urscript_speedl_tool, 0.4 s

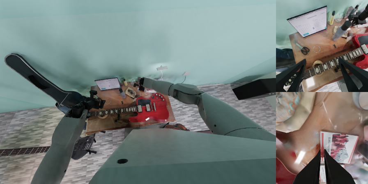R 59 903 416, -3 100 2, 21 -1 98, 9. L -321 644 192, 13 82 56, 98 0 -22, 90. Base. Head 0 66. Camera 919, 1 92 39, 100 -1 0

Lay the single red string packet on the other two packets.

speedl(in_tool([0.010, -0.002, -0.012, -0.01, 0.01, -0.03]), a=5) # right
rq_move(255) # right
speedl(in_tool([0.000, 0.000, 0.000, 0.00, 0.00, 0.00]), a=5) # left
rq_move(2) # left
set_base([0.000, 0.000, 0.000])
set_head([0.00, 0.00])
